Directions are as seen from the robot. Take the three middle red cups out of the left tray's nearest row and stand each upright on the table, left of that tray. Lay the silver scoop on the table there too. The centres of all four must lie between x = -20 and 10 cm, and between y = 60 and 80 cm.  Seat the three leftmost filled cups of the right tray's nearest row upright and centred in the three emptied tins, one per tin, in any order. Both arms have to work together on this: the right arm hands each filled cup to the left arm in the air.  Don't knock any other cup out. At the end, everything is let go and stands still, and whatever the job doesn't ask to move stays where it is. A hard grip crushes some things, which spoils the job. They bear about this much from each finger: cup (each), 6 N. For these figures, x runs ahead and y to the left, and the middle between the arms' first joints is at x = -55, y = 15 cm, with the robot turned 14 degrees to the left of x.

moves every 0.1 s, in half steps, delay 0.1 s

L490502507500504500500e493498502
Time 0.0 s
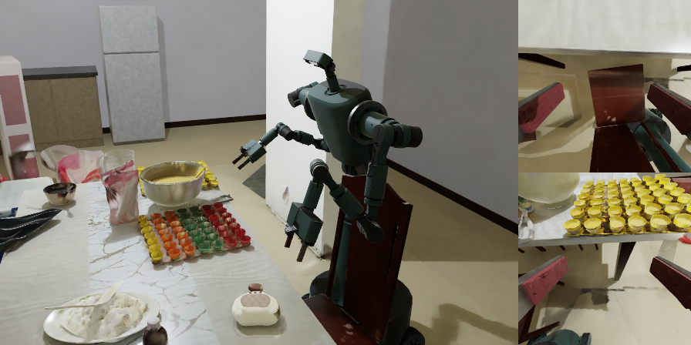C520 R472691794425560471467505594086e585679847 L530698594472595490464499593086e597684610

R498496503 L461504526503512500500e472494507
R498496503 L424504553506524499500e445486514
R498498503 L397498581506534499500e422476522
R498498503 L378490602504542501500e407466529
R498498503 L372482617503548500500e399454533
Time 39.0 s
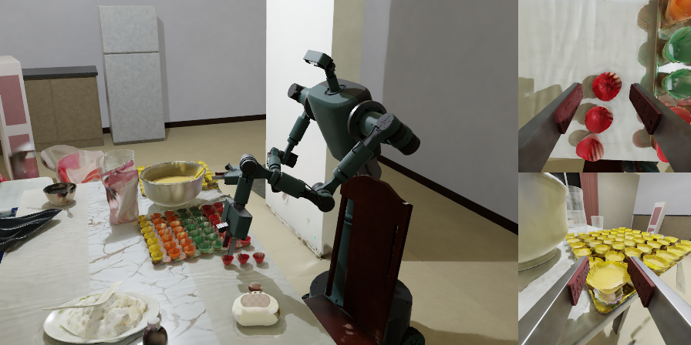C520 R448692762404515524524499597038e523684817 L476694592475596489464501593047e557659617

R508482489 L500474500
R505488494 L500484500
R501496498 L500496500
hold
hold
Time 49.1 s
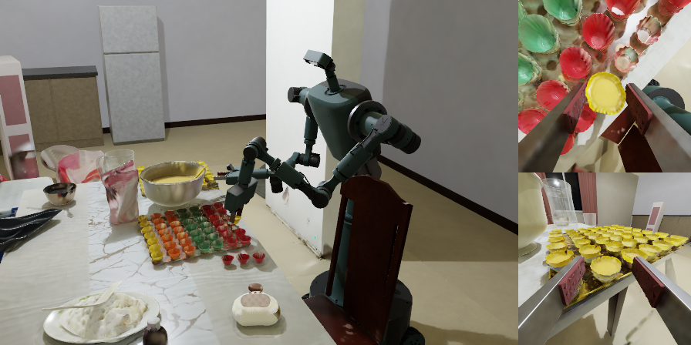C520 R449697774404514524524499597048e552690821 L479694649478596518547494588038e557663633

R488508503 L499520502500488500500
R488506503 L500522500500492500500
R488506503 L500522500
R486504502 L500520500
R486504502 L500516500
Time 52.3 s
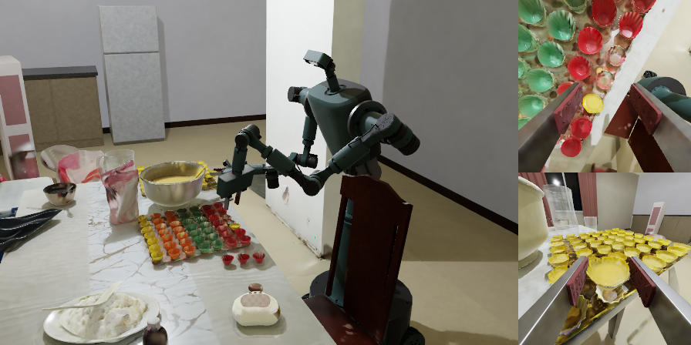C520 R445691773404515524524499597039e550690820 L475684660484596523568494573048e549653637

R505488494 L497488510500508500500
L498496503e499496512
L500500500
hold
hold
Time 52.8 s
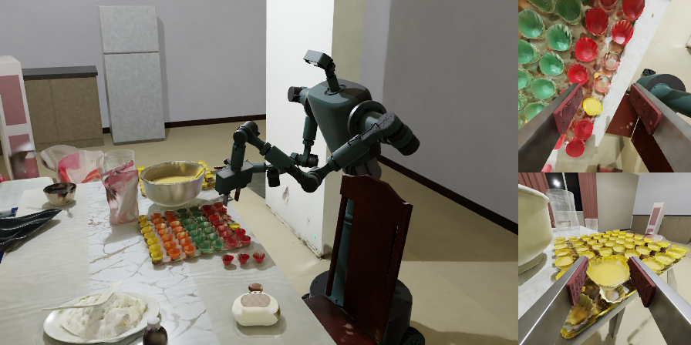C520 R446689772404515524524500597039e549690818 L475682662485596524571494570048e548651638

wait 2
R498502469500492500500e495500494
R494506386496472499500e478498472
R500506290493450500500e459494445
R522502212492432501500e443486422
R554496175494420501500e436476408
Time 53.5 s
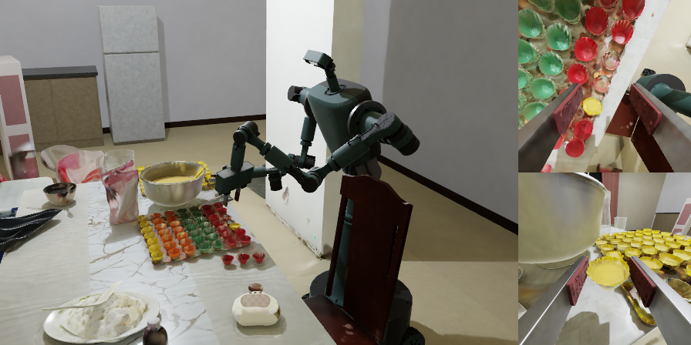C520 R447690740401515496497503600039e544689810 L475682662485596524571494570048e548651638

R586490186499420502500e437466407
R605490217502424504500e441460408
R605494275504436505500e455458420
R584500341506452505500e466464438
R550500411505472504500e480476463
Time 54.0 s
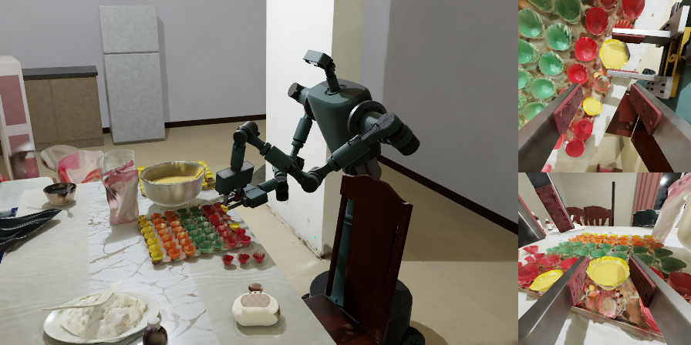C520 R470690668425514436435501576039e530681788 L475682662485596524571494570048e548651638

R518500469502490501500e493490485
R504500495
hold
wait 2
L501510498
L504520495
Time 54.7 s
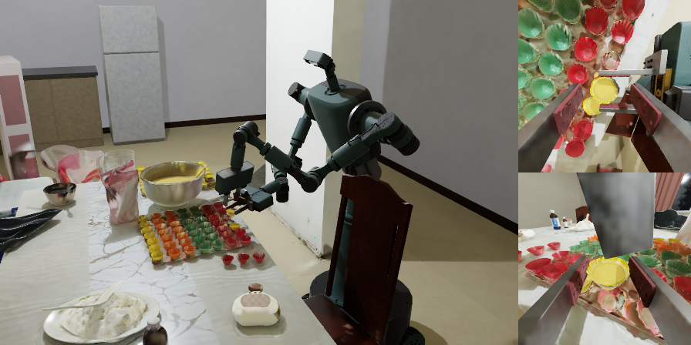C520 R475689660430514430429500570039e528678784 L475682662485596524571494570048e548651638

L505522494
L505522494
L502524497
L501524498
L501522498
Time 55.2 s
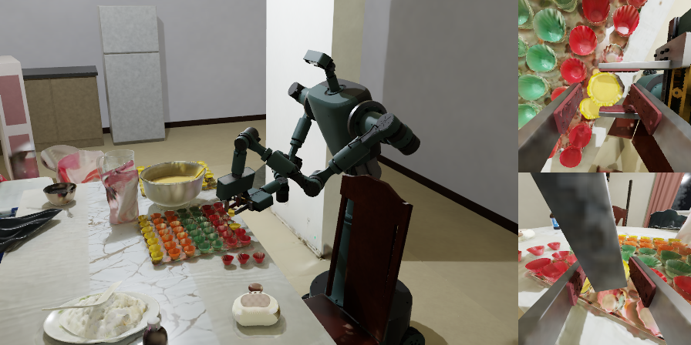C520 R475689660430514430429500570039e528678784 L476688661485596524571494570048e550655638

Re511504498 L501522498
Re512504497 L500514500500500500488e505506511
L500504500500500500489e502502511
L499500502500500500495
hold
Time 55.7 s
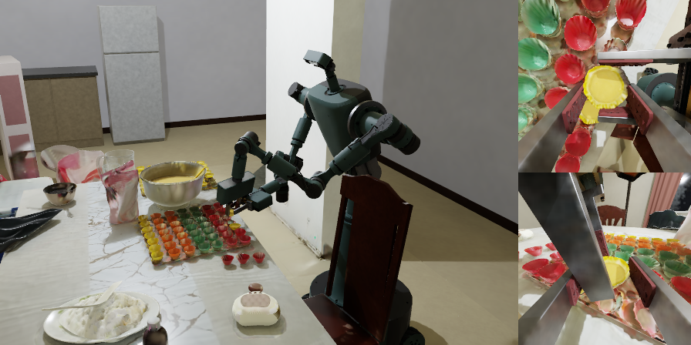C520 R474689660430514430429500571039e528678784 L476692661485596524572494570039e551656638

hold
hold
R500500500500500500509
R500500500500500500509
hold
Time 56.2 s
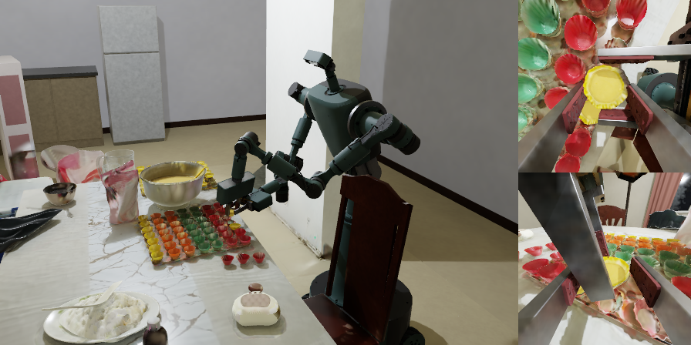C520 R474689660430514430429500571046e529679784 L476692660485596524571494570039e551656638

hold
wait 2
R508500506
R515500513
R510500510
R507500510
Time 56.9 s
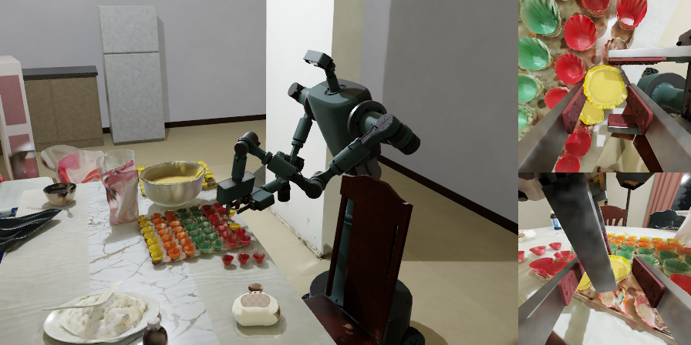C520 R476689661430514430429500570048e530680785 L476692660485596524571494570039e551656638

R511498513
R510498510
R512494511 L500494500
R512488514 L500488500
R514486515 L500486500
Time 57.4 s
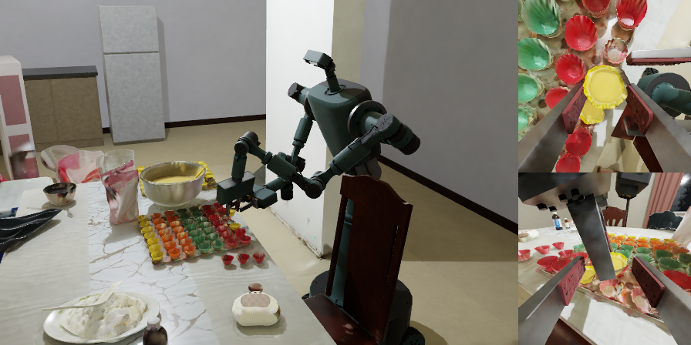C520 R479687664430514429429500570048e531681788 L476691660485596524571494570039e551656639

R514486515 L500484500
R515486513 L500484500
R514484515 L500486500e498494513
R506492509 L500492500e499498514
hold
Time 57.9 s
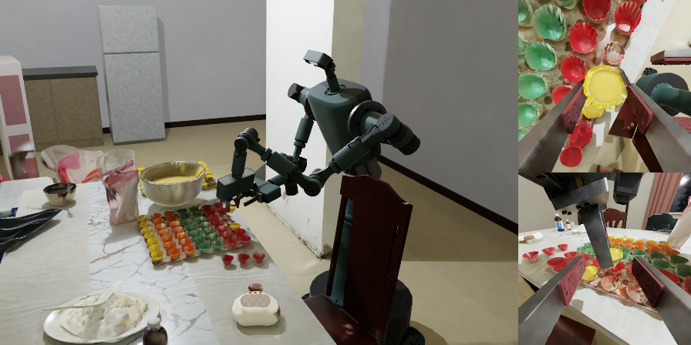C520 R483683668430514429429500570048e533683791 L476688660485596524571494570039e550655640

hold
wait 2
R482504524500508497500e506504509
R434518593498530493500e517516537
R382536689497554490500e532528575
R358548780499574492500e547532606
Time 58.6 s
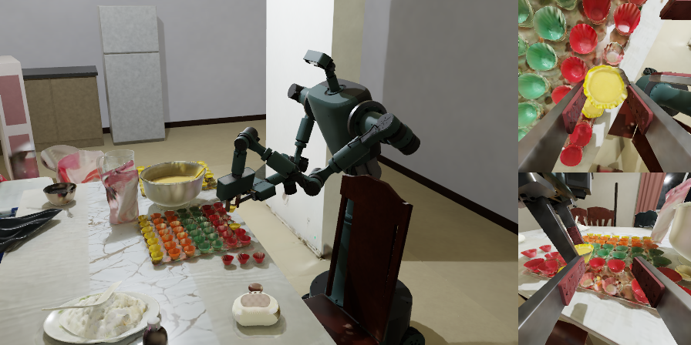C520 R473686682421516441441503581048e536685797 L476688660485596524571494570039e550655640

R372544842502586494500e559526620
R436524706502550497500e535512570
R459516713503548500500e538506570
R461498801505568506500e551502597
R482492796510566507500e550496594
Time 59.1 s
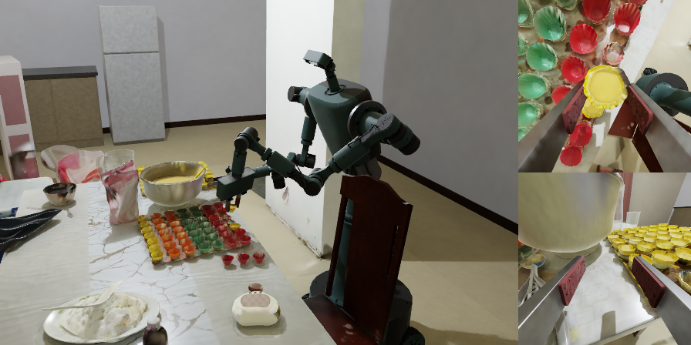C520 R448693755402518499499503600048e547690820 L476687660485596524571494570039e550655640

R502486677508540506500e531494555
R503492567503514502500e512496521
R502498511
hold
hold
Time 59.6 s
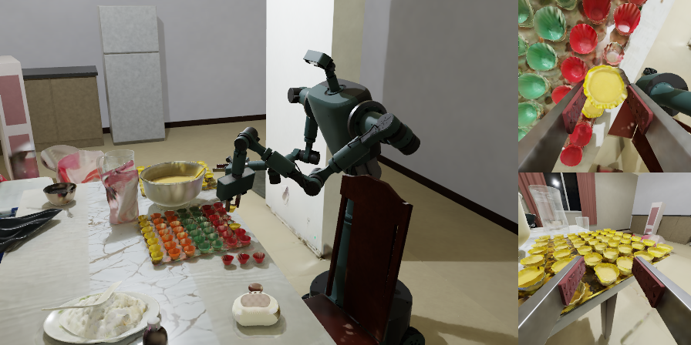C520 R447691787404515523524499597048e554689832 L476687660485596524571494570039e550655640

hold
R494508501 L500508503500492500500
R492514501 L499514504500482500500
R489516502 L499520504500476500500
R489514502 L499522504500474500500
R490514503 L499522504500474500500
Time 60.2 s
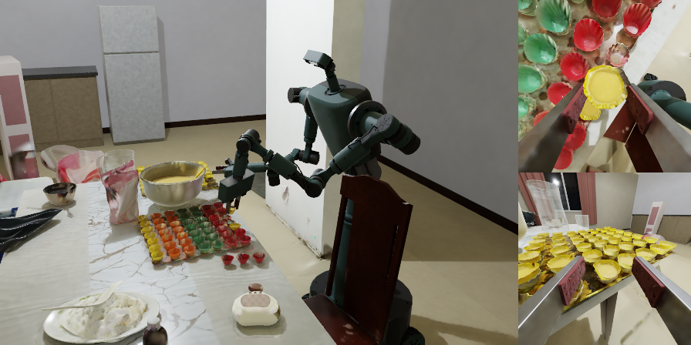C520 R446694787404515523523499597048e553689832 L475690661482596521561494579039e552657643

R489516502 L498522506500472500500
R488516503 L498522506500474500500
R488512503 L499520504500478500500
R488510503 L500522503500486500500
R488510503 L502522501500494500500
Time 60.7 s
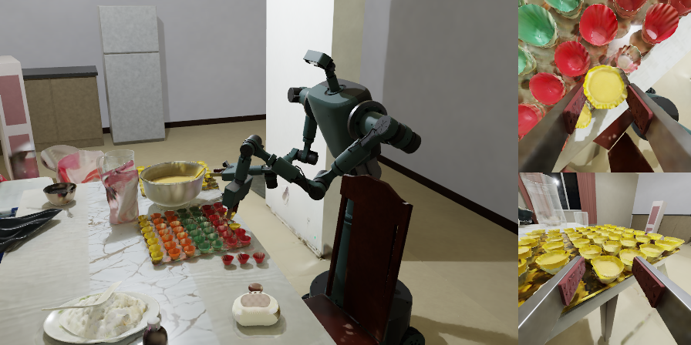C520 R443698788404515523523499597048e551689833 L475696662477596516541494591039e556661647

R486508502 L502522501
R486506502 L500522500
R485504504 L500518500
R485504504 L500514500
R490502503500500500488 L500510500501500498509
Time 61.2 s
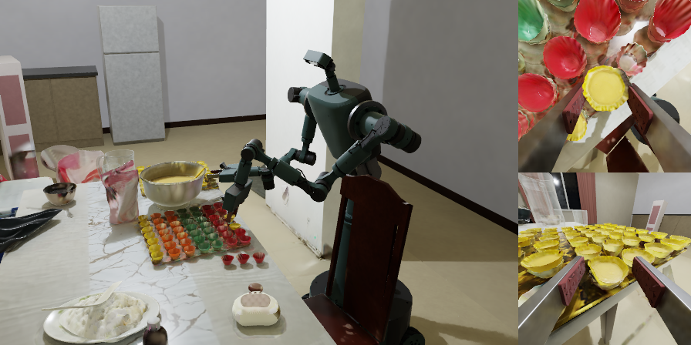C520 R439700788404515523523499597048e549689833 L474699663476596516540495592039e557663648

R497500500500500500488 L501504498501500498509
R500500500500500500495
hold
hold
hold
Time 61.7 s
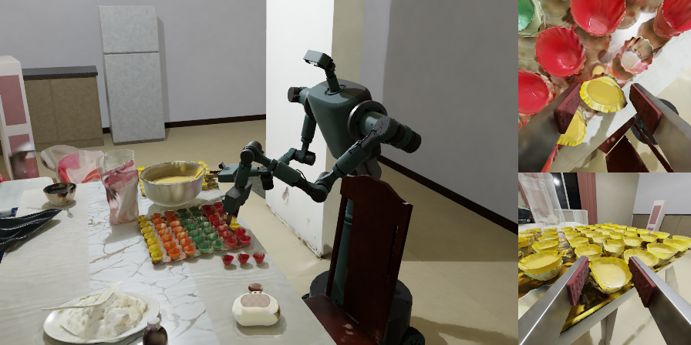C520 R438700788404515523523499597039e548689833 L475701662477596516539494592047e557663648

R500496500 L500490500
R500490500 L500480500
R500488500 L498474503
R500488500 L498474506500504500500
R503488500 L496476509500508500500
R504488498 L493478512499512502500
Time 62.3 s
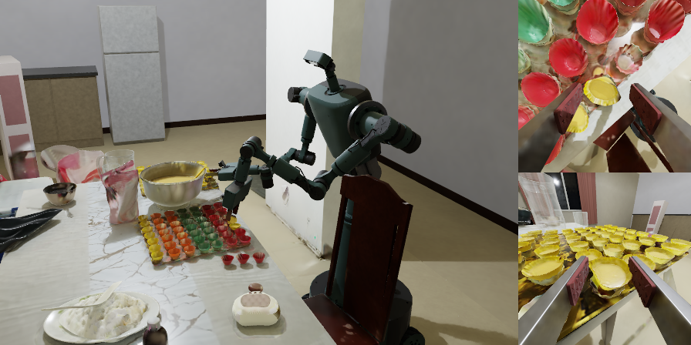C520 R438698788404515523523499597039e548689833 L475696663478596516541494591047e556661648

R504490498 L492480514500514500500
R504490498 L492480514500514500500
R505492496 L492480514500514500500
R508494496 L494482515500512500500
R505496496 L496486509500508500500
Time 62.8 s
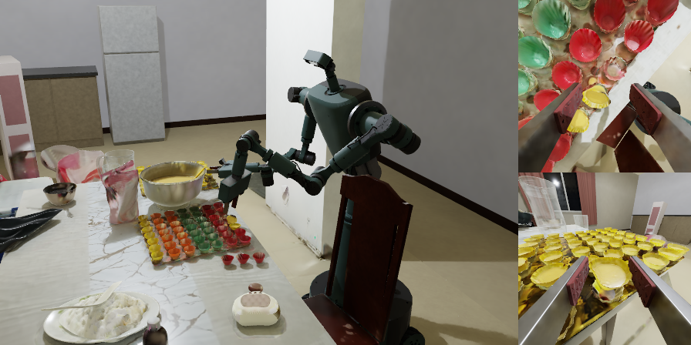C520 R439695788404515523523499597039e548689832 L473691666480596519552494585047e552656647

R504496498 L494488508500508500500
R505494496 L495488511500510500500
R505496496 L496488509502508501500
R509492494 L495484511500510500500
R516486492 L492482514500514500500
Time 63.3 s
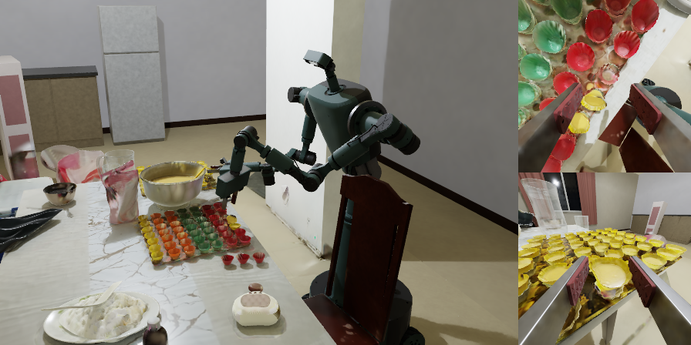C520 R441693787404515523523499597039e549689832 L472688669482596521559494580047e550653647

R517486490 L492480514499514502500
R516486492 L492480514500514500500e489476512
R517486490 L492480514500514500500e489474512
R517486490 L493478517500514500500
R509492494 L496488509500508500500
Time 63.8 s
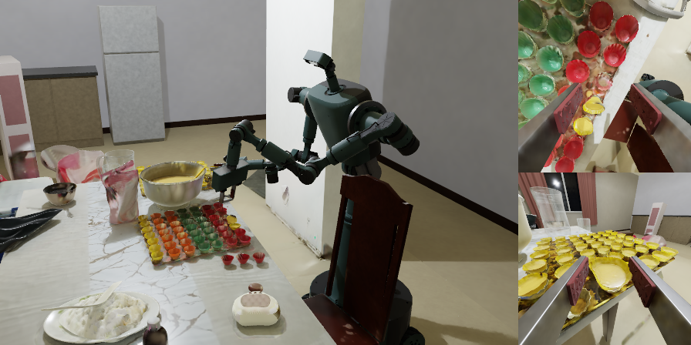C520 R445689785404515523523499597039e551690830 L470683673485596523570494571047e547647649

L498494503
hold
hold
R494504464497492500500e490500490
R488510367494468498500e469502465
R493510252491442499500e441500435
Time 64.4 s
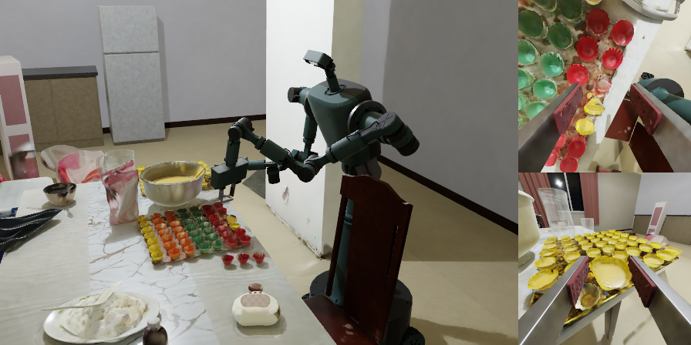C520 R445690777403516517517500598039e550689827 L469682673485596523571494570047e546645649

R518504177493422500500e423492412
R557494148496412502500e416482401
R543490296496450502500e448486439
R558490319500452503500e452480440
R591498270506434505500e439468424
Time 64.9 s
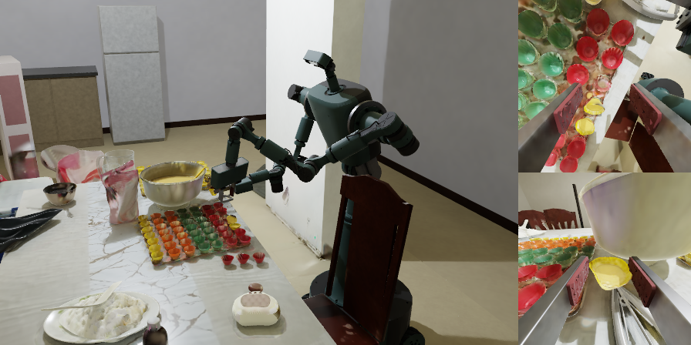C520 R454690706411515457458505590039e533687808 L469682673485596523571494570047e546645649

R596494298507440508500e445466425
R559498385505466504500e467476454
R522498459502488501500e487490481
R503500492
hold
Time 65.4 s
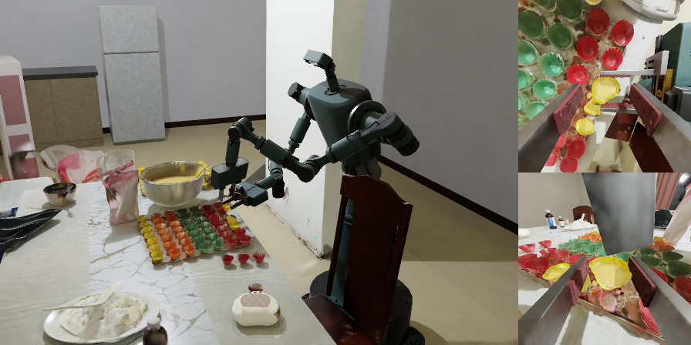C520 R470690672430515430429500570039e524681796 L469682673485596523571494570047e546645649

hold
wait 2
L501510498
L502520497
L505524496
L505522496
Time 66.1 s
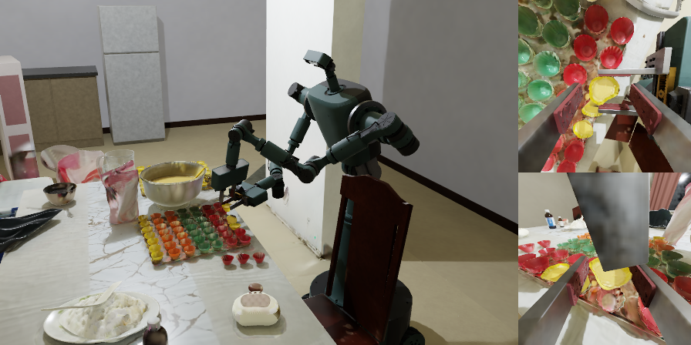C520 R469690672430515430429500571039e524681796 L470684674485596524571494570047e546646649

L503522500
L501522498
L501522498
L500522500
L500512500500500500489
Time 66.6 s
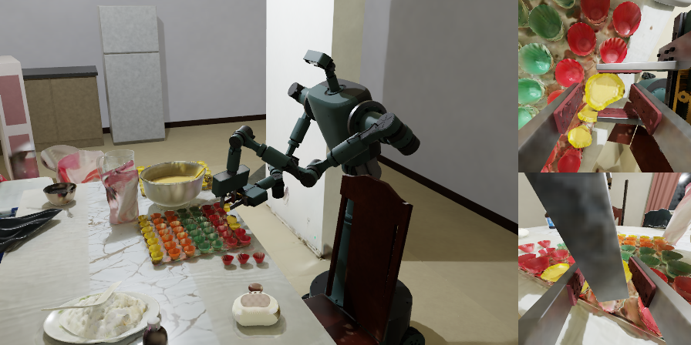C520 R469690672430515430429500571039e524681796 L470690673485596524571494570047e548649648

L500504500500500500489
L500500500500500500494
hold
hold
hold
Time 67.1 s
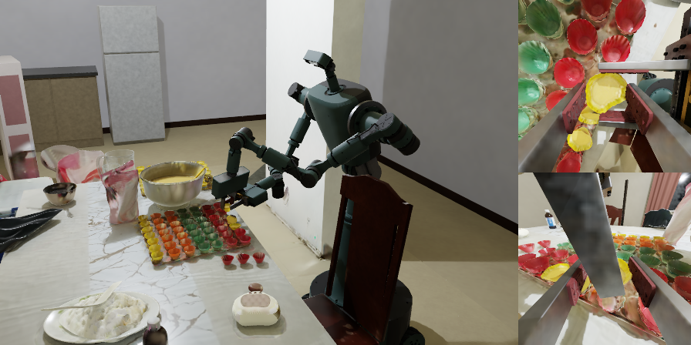C520 R469690672430515430429500571039e524681796 L470691673485596523571494570039e548650648

R500500500500500500509 L500500500500500500507
R500500500500500500509
hold
hold
hold
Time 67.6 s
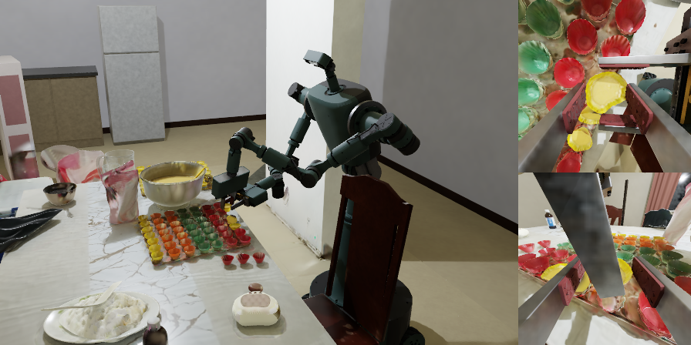C520 R469690672430515430429500571047e524681796 L470691673485596523571494570039e548650648

hold
R507500508
R514500515
R510500510
R509500509
R512498511
R512498511 Le503502512
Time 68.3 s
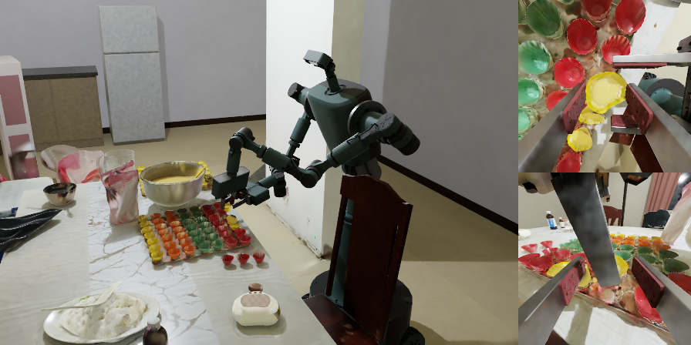C520 R472689674430514430429501571047e525682798 L470691673485596523571494570039e548650648

R512492511 L500494500e501498513
R512488514 L502488501
R514486515 L500486500
R514486515 L498486499
R512486514 L500486500
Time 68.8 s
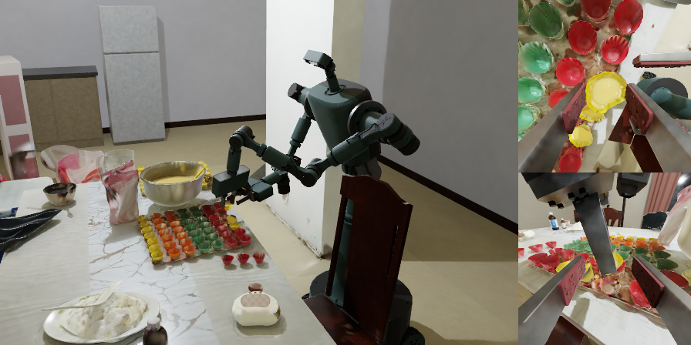C520 R475686677430514430429500570047e527684801 L470689673485596523572495570039e548649650

R515486513 L500486500
R509492509 L500492500
hold
hold
hold
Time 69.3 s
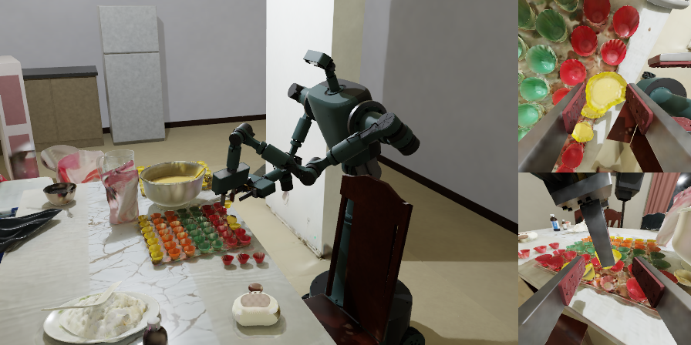C520 R477684680430514430429500570047e529685805 L470687673485596523572494570039e548648650

hold
R497504518500504500500e507504510
R489518573501516496500e527514544
R481532645499530492500e551524587
R481534706500542490500e572522622
R486528753501550491500e588508644
R501512773505552494500e594490653
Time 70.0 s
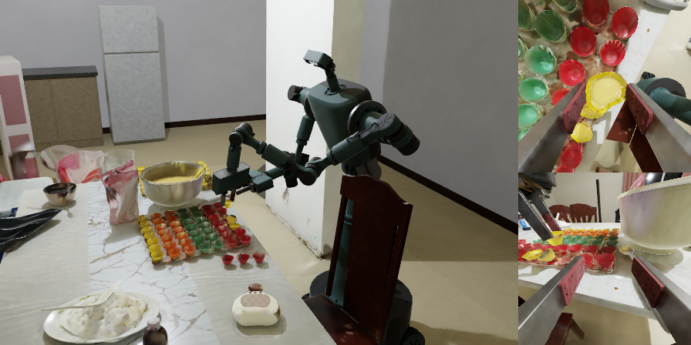C520 R474689715416518450449504586048e540688823 L470687673485596523571494570039e548648650

R509490772507550498500e590470648
R517472741506544499500e577458628
R520466686506534499500e558458597
R513476611504520501500e533470556
R506494539503506500500e512488521
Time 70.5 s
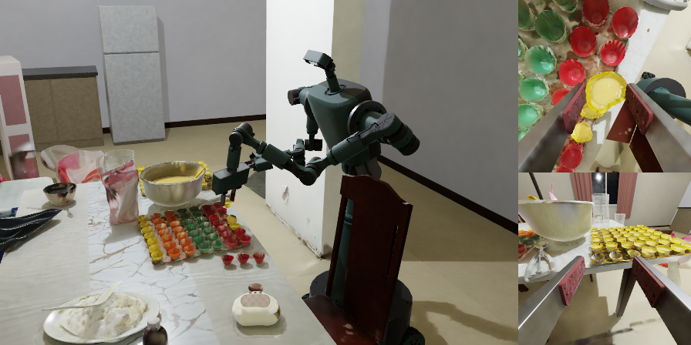C520 R476685775403522487487500599048e559681854 L470687673485596523571494570039e548648650

R501500506
hold
hold
hold
L498506499500490500500
L498514499500482500500
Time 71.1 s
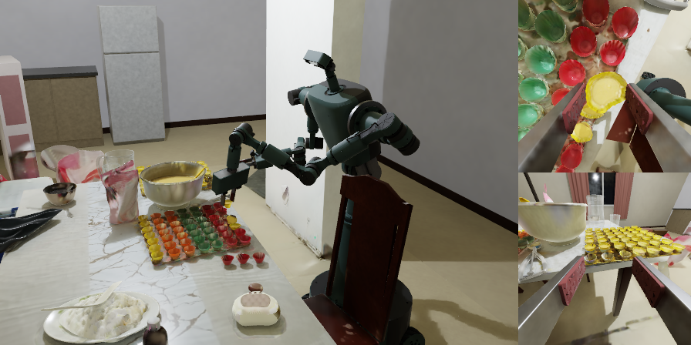C520 R476684778403522488488500599048e561680857 L470687673485596523570494571039e548649650

L499520502500478500500
L499524502500474500500
L499524502500472500500
L497524500500474500500
L497522500500476500500
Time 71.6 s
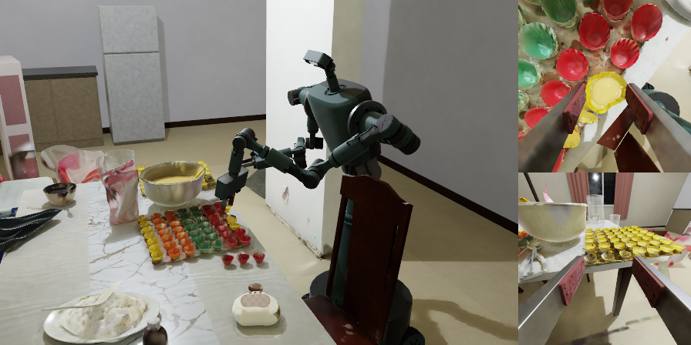C520 R476684778403522488488499599048e561680857 L470692673480596519552494585039e551653653

L500520500500478500500
L500522500500486500500
L500524500500492500500
L500522500
L500520500
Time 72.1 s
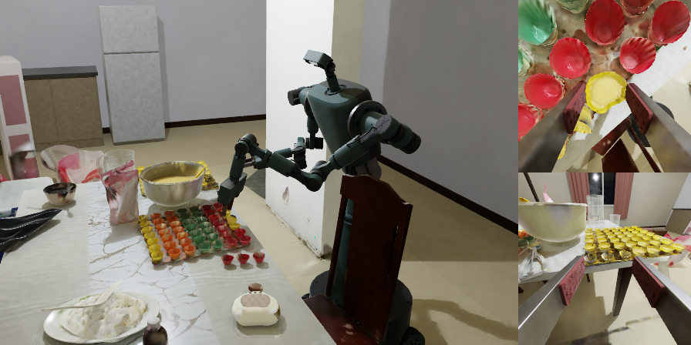C520 R476684778403522488488499599048e561680857 L469698673477596516539494592039e554656656

L500516500
L500514500
L500508500500500500514
L501502498500500500509
hold
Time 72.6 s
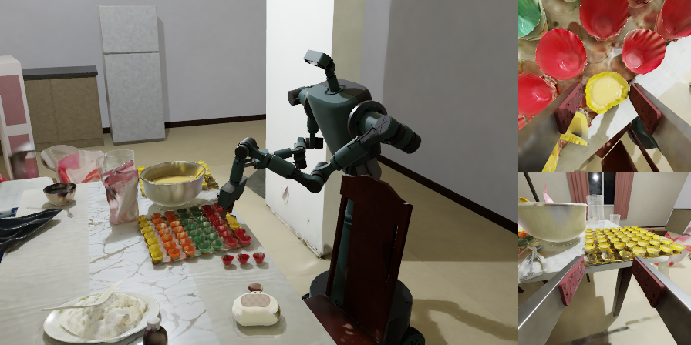C520 R476684778403522488488500599048e561680857 L469701673477596516539494592048e555657656

hold
hold
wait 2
L500490500
L500482500
L499478502
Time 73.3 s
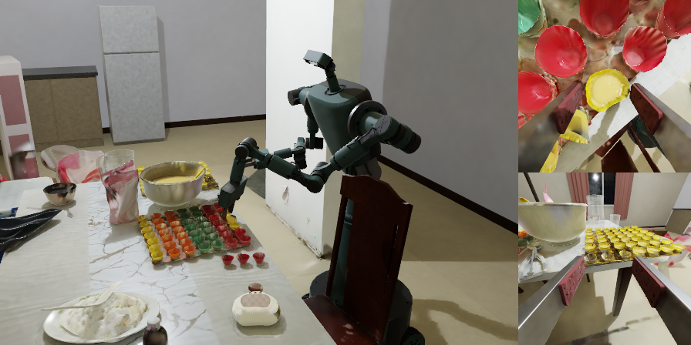C520 R476684778403522488488500599048e561680857 L470700673477596516539494592048e554657656

L499476502
L500476500
L500478500
L500476500
L500476500
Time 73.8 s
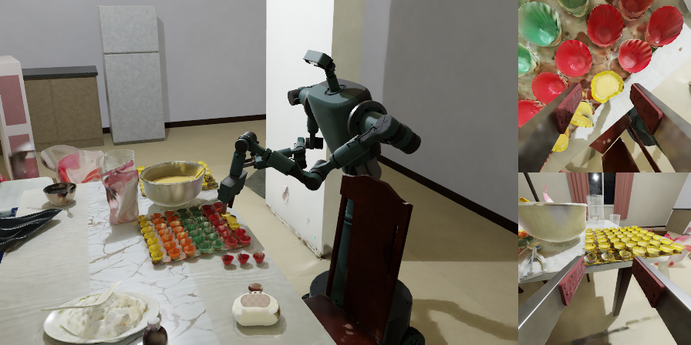C520 R476684778403522488488500599048e561680857 L469694673477596515539495592048e553655656

L497478500
L497476500
L500486500
L500496500
hold
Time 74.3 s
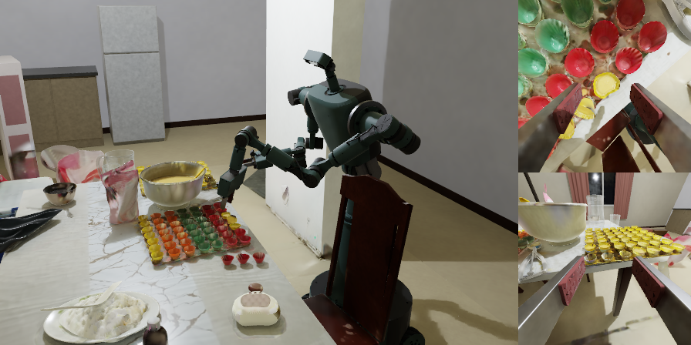C520 R476684778403522488488500599048e561680857 L469690673477596515539495592048e552653656

hold
L505500494505508506500
L510502483508514513500
L514506478509516514500
L514508478509518514500
L513506479508516513500
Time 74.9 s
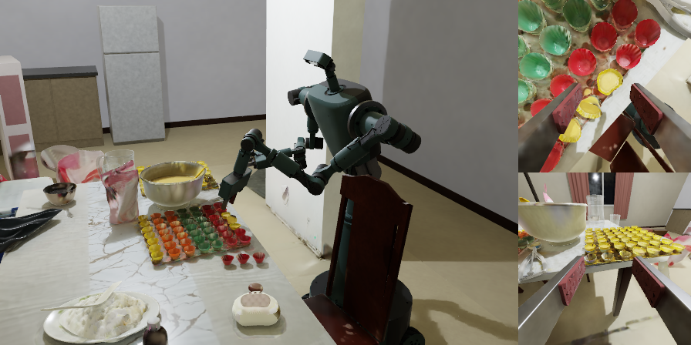C520 R476684778403522488488500599048e561680857 L471689670470592524549494587048e556659653

L513506479508514513500
L513506479509514514500
L511506481508514513500
L509502487506510509500
L508502489504510508500
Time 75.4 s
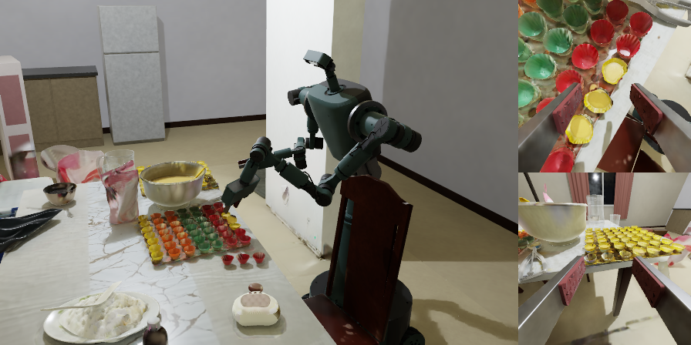C520 R476684778403522488488500599048e561680857 L474690665463586535562495579048e562668648

L507502488504510508500
L507504488506510509500
L507504488506508509500
L508504489504506505500
L506502492502506504500
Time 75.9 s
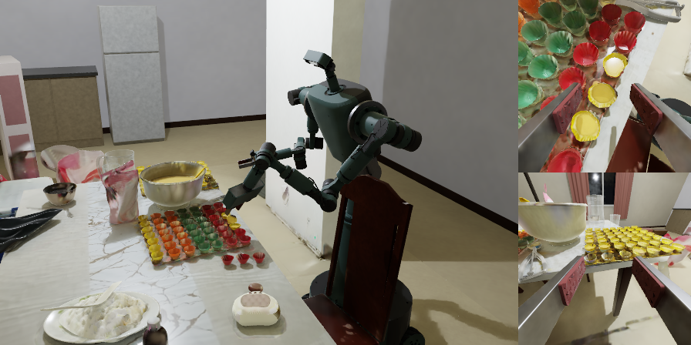C520 R476684778403522488488500599048e561680857 L476691662460581542569496573048e565671645

L502502494504506505500
L502504494504506505500
L505504494504506505500
L505504494502506504500
L502504494502504504500
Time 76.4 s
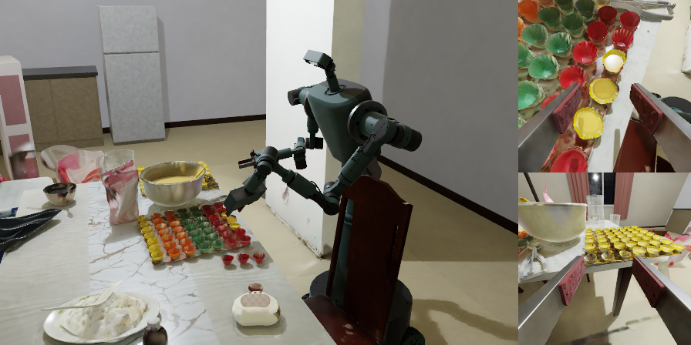C520 R476684778403522488488500599048e561680857 L477692660459578547573498568048e567673642

L501502496
L501504498
L499504502
L499504502
L499504502502502501500
